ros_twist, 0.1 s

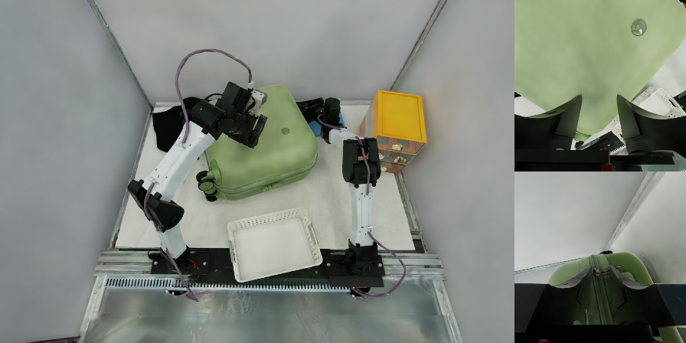R 645 -135 116, 84 50 -22, -20 -10 -97, 29. L 345 58 291, 52 -34 -78, -53 -85 1, 60. Camera -161 2 956, 49 3 -87, 1 -100 -3

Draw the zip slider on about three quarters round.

right_twist: {linear: {x: -0.020, y: -0.111, z: 0.029}, angular: {x: -0.19, y: -0.08, z: -0.13}}
right_gripper: {position: 0.029}
left_twist: {linear: {x: -0.040, y: 0.096, z: -0.014}, angular: {x: -0.44, y: 0.10, z: 0.30}}
left_gripper: {position: 0.065}
